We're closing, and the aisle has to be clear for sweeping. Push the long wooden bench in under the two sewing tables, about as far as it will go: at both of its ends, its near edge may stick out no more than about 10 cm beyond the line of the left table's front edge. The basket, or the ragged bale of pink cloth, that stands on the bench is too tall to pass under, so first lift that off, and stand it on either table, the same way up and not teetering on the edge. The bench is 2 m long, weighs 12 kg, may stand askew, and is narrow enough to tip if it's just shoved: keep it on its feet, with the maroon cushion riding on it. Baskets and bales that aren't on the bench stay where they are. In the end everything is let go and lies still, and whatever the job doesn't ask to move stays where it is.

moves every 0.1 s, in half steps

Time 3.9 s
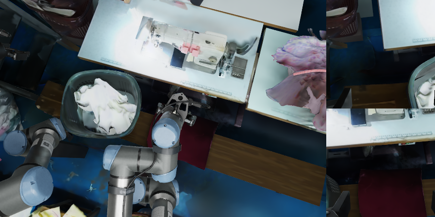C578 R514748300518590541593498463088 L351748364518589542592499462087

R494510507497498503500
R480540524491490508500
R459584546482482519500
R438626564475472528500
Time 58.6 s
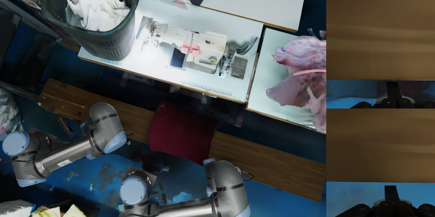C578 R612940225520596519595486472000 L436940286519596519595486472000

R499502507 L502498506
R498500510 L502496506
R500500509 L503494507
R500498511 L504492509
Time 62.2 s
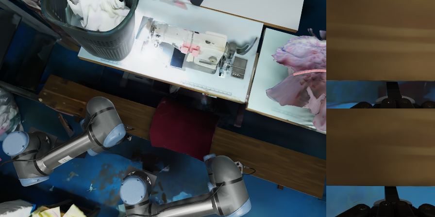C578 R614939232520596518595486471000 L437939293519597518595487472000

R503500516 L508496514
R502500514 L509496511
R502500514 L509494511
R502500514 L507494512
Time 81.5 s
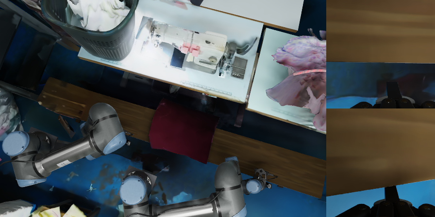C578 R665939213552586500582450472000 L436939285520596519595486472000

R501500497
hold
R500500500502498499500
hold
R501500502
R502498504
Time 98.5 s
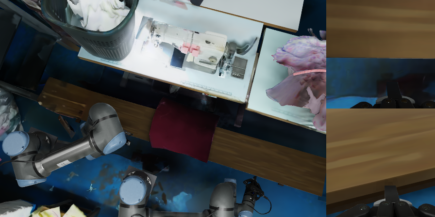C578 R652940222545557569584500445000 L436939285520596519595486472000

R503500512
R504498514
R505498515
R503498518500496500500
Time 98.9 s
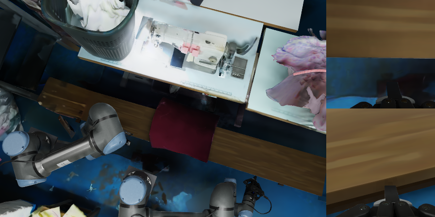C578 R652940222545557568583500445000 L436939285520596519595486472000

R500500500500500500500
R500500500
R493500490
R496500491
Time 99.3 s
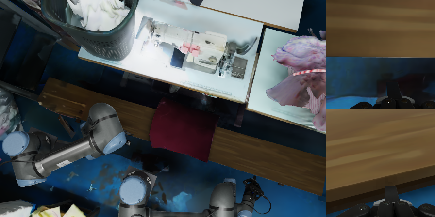C578 R651940222545557568583500445000 L436939285520596519595486472000

R497502493
hold
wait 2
R488500498494496502500
R477500501489494505500
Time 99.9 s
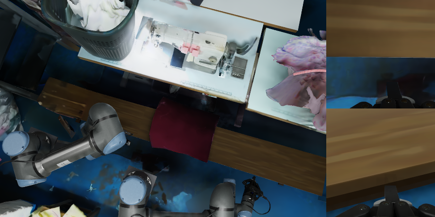C578 R650941221544559568584500446000 L436939285520596519595486472000

R468500503485494506500
R471498508487494506500
R470500511487492506500
R480500509491494504500
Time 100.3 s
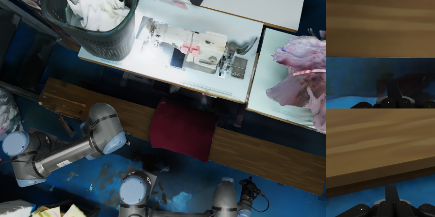C578 R644941222539566564586499449000 L436939285520596519595486472000

R481500511489494505500
R477500512489494505500
R469500513485492506500
R469500513487492506500
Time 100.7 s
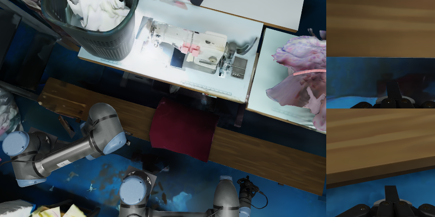C578 R639942223534572561588498452000 L436939285520596519595486472000

R469500513485492506500
R481498511491496504500
R481500511491496504500
R480500513489494505500
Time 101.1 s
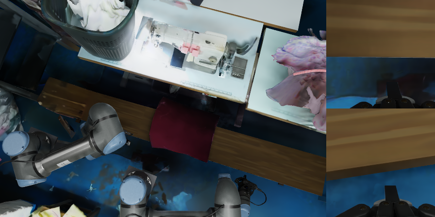C578 R635942224530577557589498454000 L436939285520596519595486472000

R470502517485492506500
R472500516485492506500
R471502515488492507500
R470500515485492506500
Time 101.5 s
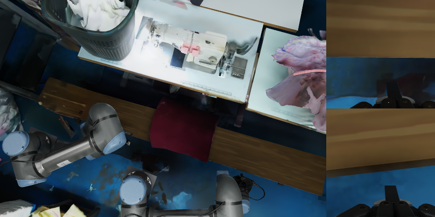C578 R630943225525582552591498458000 L436939285520596519595486472000

R470502515485492506500
R471500515487494506500
R478500514489494505500
R480500513491494504500
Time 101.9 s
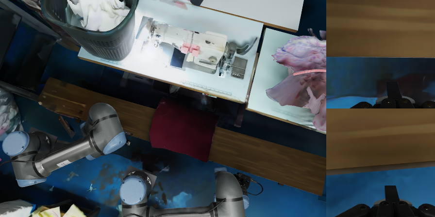C578 R624943227520587545592499462000 L436939285520596519595486472000

R481500512491494504500
R485500511493496503500
R487500510493496503500
R487500510493496503500
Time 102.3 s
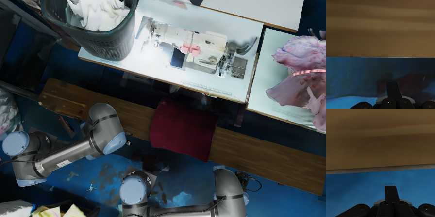C578 R621944228517590541593499464000 L436939285520596519595486472000

R487498510494496502500
R489498509494496502500
R491498508494496502500
R491498508494496502500
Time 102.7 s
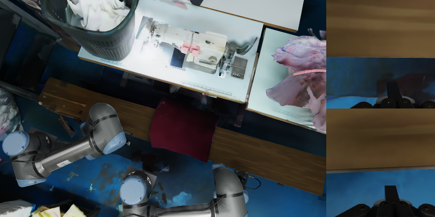C578 R619944229514591538594500466000 L436939285520596519595486472000

R491500508
R492500508496498502500
R495498509
R494498507496498502500
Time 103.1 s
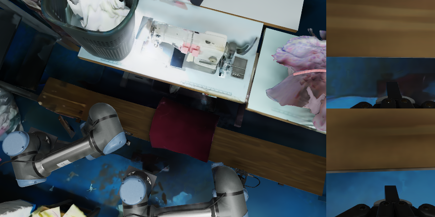C578 R617944230513592537594500467000 L436939285520596519595486472000

R496498506
R496498506496496502500
R495498509
R495498509
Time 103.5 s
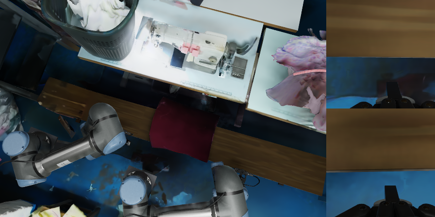C578 R616944230512593535595500468000 L436939285520596519595486472000

R496498506498498501500
R496498506
R496498506496498502500
R495498509
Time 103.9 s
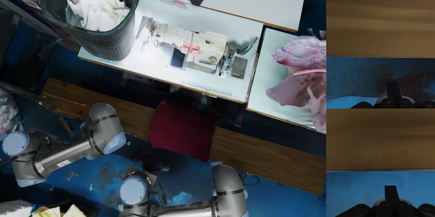C578 R615945230511593534595500469000 L436939285520596519595486472000

R497498508496498500500
R496498506
R498498505
R500498504
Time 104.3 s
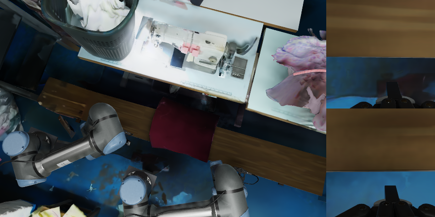C578 R615945230511594533595500469000 L436939285520596519595486472000

R501498506
R501498506
R501498506
hold
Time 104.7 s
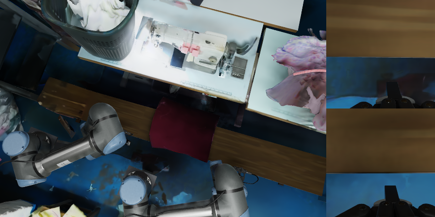C578 R614945231511594533595500469000 L436939285520596519595486472000

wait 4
R501500506
R501500513498502501500
R505500515
R506500515
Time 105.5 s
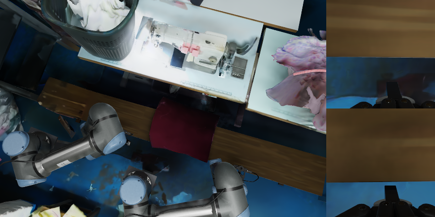C578 R615944233511594532595500469000 L436939285520596519595486472000

R505500511500498500500
R503500512
R501500508
R504500509
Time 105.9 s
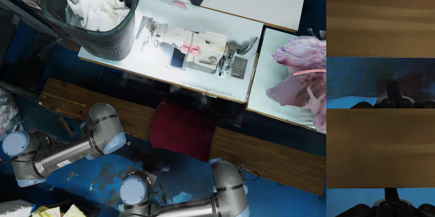C578 R615944234510594532595500469000 L436939285520596519595486472000

R505498511
R505496511
R506494513
R506492515
R507492517
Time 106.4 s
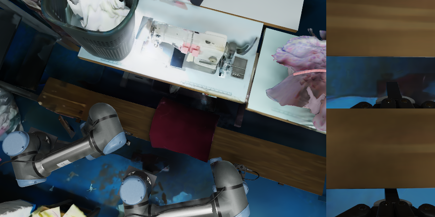C578 R615945234510594531595500469000 L436939285520596519595486472000

R509490516
R509490516504498498500
R509490516
R511490515
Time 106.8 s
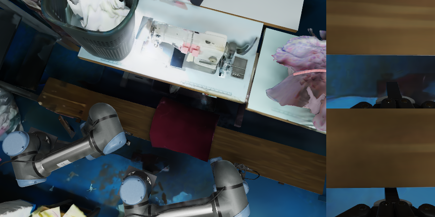C578 R616944236510594532595500469000 L436939285520596519595486472000

R511490515
R511492515
R512492517
R512492517502496499500
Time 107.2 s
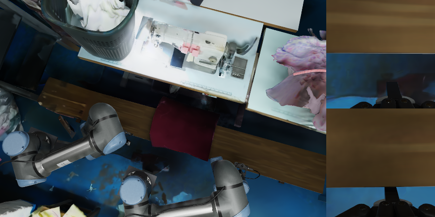C578 R616944237510594532595501469000 L436939285520596519595486472000

R510492518
R510492518
R510492518
R500500500500500500500
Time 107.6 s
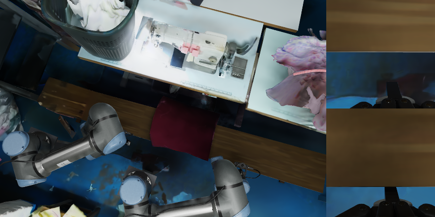C578 R616944237509594532596501470000 L436939285520596519595486472000

R500500500
R496500491
R498500490
R498500490
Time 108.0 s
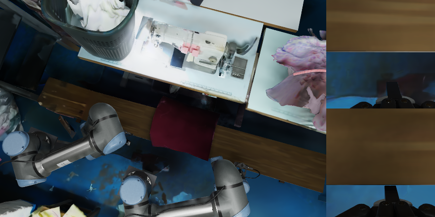C578 R616944237509594532596501471000 L436939285520596519595486472000

R501500493
R499500494
hold
hold
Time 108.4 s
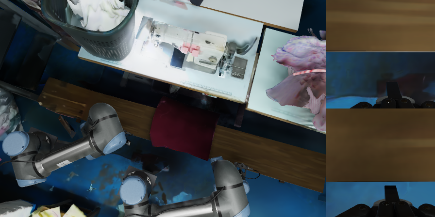C578 R616944236509594532596501470000 L436939285520596519595486472000

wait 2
R502494499497500497500 L502500510
R501490497493500494500 L504502520
R500484500489500494500 L507502527
R498482505489500494500 L509500526
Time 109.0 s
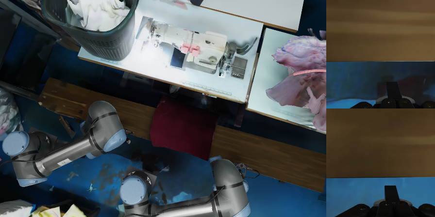C578 R616942235512595528595497470000 L436939289519596519595486472000

R501482506489500496500 L508500523
R500484504491500495500 L509498520
R501492508495500498500 L507498517
R501496513 L506498513
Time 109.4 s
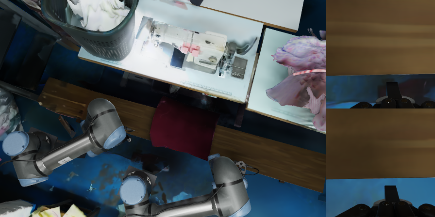C578 R616939235514596523595493470000 L437940292519596519595487472000

R502500514 L505498511
R499500513 L506498508
R500500511 L506498508
R500500511 L506498508
